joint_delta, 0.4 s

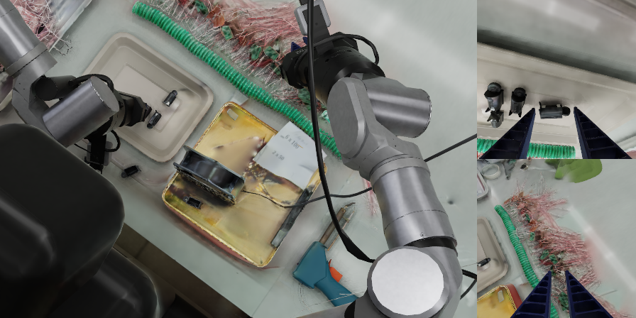R joints -97 -62 97 -87 54 -28 57, 518 -67 219, 35 61 -71, 87 -50 -1, 19. L joints -72 51 -103 -125 -148 -76 -41, 291 173 19, 30 11 -95, -35 94 0, 50. Camera 156 -201 1197, 14 10 -98, 58 -81 0

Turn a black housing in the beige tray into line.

R500500500500500500500499 L500502501501498500503481
